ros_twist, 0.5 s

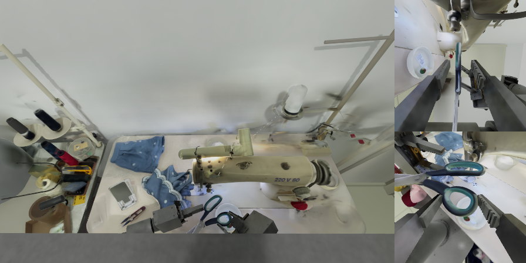R 222 -70 142, 56 49 -66, 67 -74 1, 51. L 262 19 136, 32 -95 0, -1 0 100, 32. Base. Camera 80 -2 832, 60 4 -80, 1 -100 -4

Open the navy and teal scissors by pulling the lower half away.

right_twist: {linear: {x: -0.006, y: -0.110, z: -0.041}, angular: {x: 0.03, y: 0.01, z: -0.39}}
right_gripper: {position: 0.009}
left_twist: {linear: {x: -0.123, y: 0.150, z: 0.055}, angular: {x: 0.01, y: -0.01, z: -0.23}}
left_gripper: {position: 0.034}
cmd_vel: {linear: {x: 0.000, y: 0.000}, angular: {z: 0.000}}
